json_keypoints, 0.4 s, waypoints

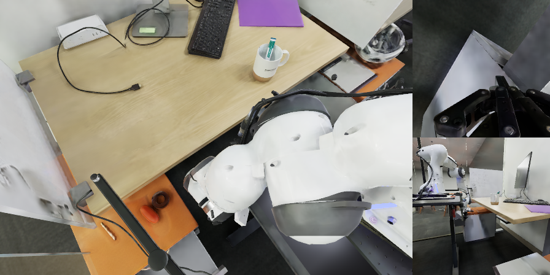R 263 343 -301, 2 32 -95, -55 80 26, 0. Camera 163 445 676, 37 -26 -89, -56 -83 1
{"arm": {"points": [260.2, 304.6, -187.0, 268.2, 335.1, -303.2, 257.3, 351.1, -298.1]}}

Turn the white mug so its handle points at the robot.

{"arm": {"points": [324.9, 256.9, -18.2, 320.5, 280.9, -136.1, 317.9, 299.9, -130.4]}}
